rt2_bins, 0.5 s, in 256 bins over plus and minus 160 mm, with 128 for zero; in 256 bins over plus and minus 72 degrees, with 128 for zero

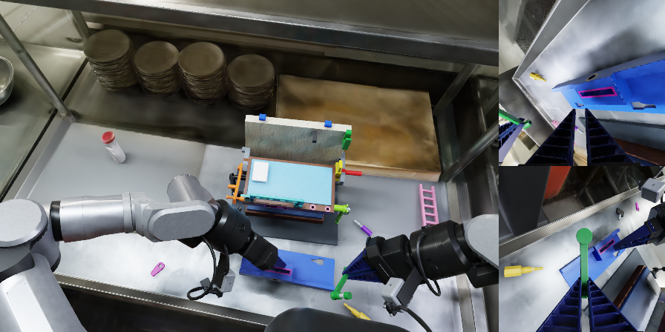R 303 -116 115, -23 64 -73, 48 73 49, 10. L 314 25 65, -10 -63 -77, 49 64 -59, 15. Camera 95 54 851, 50 10 -86, 19 -98 0

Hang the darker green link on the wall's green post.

0 128 128 128 128 128 128 255 99 64 176 112 172 138 219
